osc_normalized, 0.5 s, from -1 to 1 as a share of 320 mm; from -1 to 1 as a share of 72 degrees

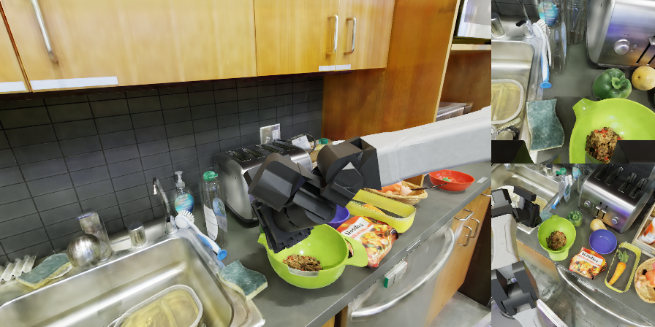R 399 357 141, 78 -9 -62, -4 -99 10, 29. Camera 79 613 469, 80 -49 -34, -54 -84 -7

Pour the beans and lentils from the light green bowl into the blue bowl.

[0.001, 0.006, -0.044, -0.001, -0.003, 0.002, 0.19]
